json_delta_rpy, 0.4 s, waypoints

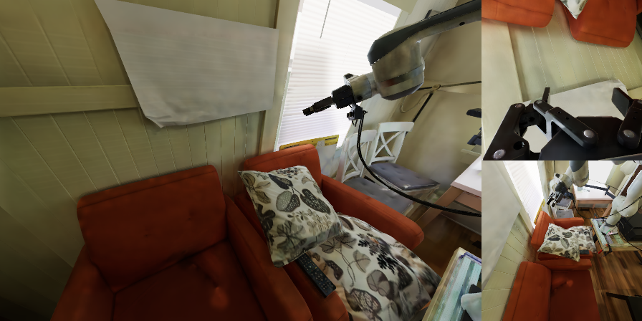R 687 91 394, 64 55 -54, -50 83 26, 87. Camera 256 663 548, 73 -45 -52, -50 -86 3

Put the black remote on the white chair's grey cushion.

{"arm": {"position": {"x": -169.0, "y": 77.9, "z": -75.3}, "rotation": {"roll": -14.7, "pitch": 19.8, "yaw": -11.9}, "grip": 1.00}}
